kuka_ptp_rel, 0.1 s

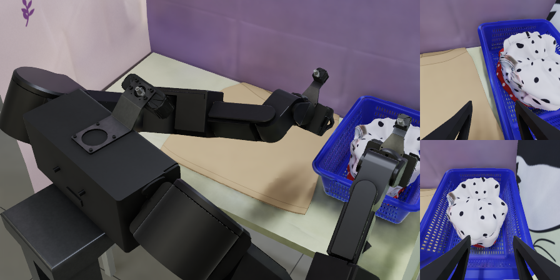R joints -31 23 14 -98 -29 -5 63, 684 -230 199, 84 19 -51, 22 -98 0, 53. L joints 58 -3 -67 83 37 68 -60, 693 -26 181, 78 -7 -63, 0 -99 11, 53. Torso joints 100. Base. Camera -207 -582 1027, 52 54 -66, 72 -69 0

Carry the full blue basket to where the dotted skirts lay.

R: GRIP(54.2)
L: GRIP(53.7)
